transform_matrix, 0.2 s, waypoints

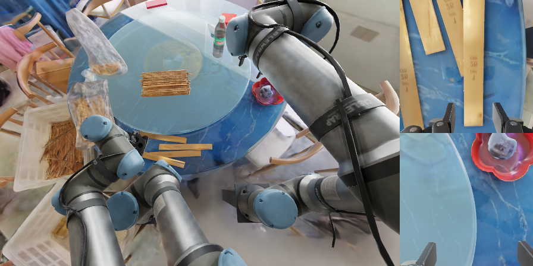R 524 -219 254, 0 -1 -100, -71 -71 0, 88. L 231 280 75, 0 0 -100, -97 25 0, 44. Camera 69 -10 763, 34 0 -94, -1 -100 -1
right matrix: 0.706 -0.708 0.004 0.524 -0.708 -0.706 -0.011 -0.219 0.011 0.005 -1.000 0.254; gripper: 0.088
left matrix: -0.248 -0.969 0.001 0.231 -0.969 0.248 -0.001 0.280 0.001 -0.001 -1.000 0.075; gripper: 0.044

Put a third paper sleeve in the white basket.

right matrix: 0.706 -0.708 0.004 0.525 -0.708 -0.706 -0.011 -0.219 0.011 0.005 -1.000 0.254
left matrix: -0.246 -0.969 0.001 0.231 -0.969 0.246 0.005 0.273 -0.005 0.000 -1.000 0.052
